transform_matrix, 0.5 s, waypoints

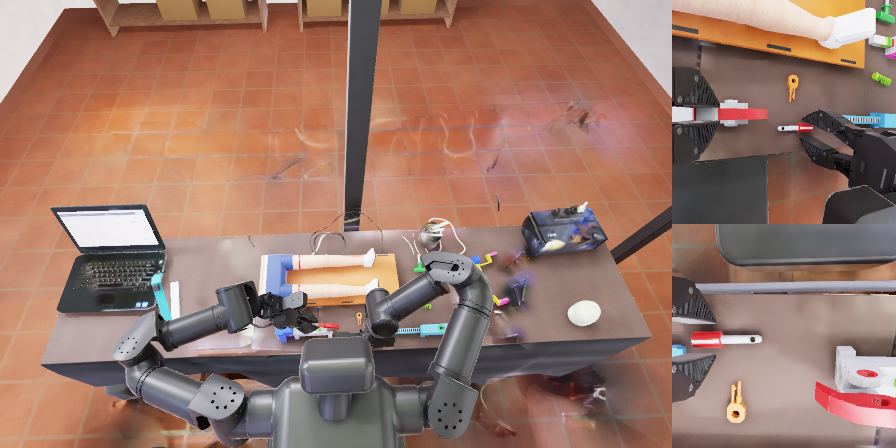R 266 -133 21, 22 -1 -98, 98 1 22, 29. L 295 62 103, 0 -57 -82, -100 -1 1, 12. Camera -82 -1 1339, 53 -2 -84, -4 -100 0
right matrix: -0.010 0.976 0.220 0.266 1.000 0.012 -0.008 -0.133 -0.010 0.220 -0.976 0.021; gripper: 0.029
left matrix: 0.008 -1.000 -0.002 0.295 -0.824 -0.005 -0.566 0.062 0.566 0.006 -0.824 0.103; gripper: 0.012

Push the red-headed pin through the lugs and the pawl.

right matrix: -0.014 0.975 0.222 0.267 1.000 0.016 -0.006 -0.134 -0.009 0.222 -0.975 0.019; gripper: 0.012
left matrix: 0.007 -1.000 -0.002 0.295 -0.825 -0.004 -0.565 0.062 0.565 0.005 -0.825 0.103; gripper: 0.000
